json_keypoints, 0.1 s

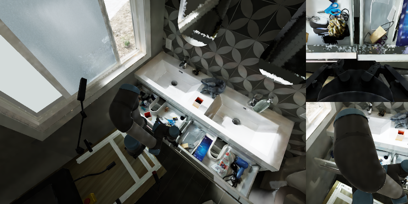R 234 -205 -93, -1 0 -100, 0 -100 0, 85. Camera -106 -306 1109, 40 35 -85, 65 -76 -1
{"arm": {"points": [234.5, -205.3, 27.1, 233.7, -152.3, -92.6, 233.5, -257.1, -93.1]}}

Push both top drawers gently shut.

{"arm": {"points": [244.1, -206.7, 28.4, 243.6, -153.9, -91.5, 243.6, -258.9, -91.7]}}
